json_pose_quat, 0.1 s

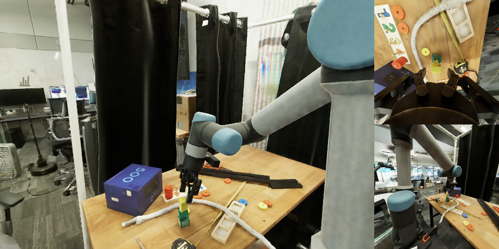R 486 82 128, 10 24 -97, -92 40 0, 61. Camera 54 478 541, 70 -67 -25, -69 -72 -2
{"arm": {"position": [0.486, 0.082, 0.128], "rotation": [0.109, -0.544, 0.829, 0.074], "gripper": 0.061}}

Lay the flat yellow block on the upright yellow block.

{"arm": {"position": [0.488, 0.082, 0.144], "rotation": [0.110, -0.544, 0.829, 0.073], "gripper": 0.064}}
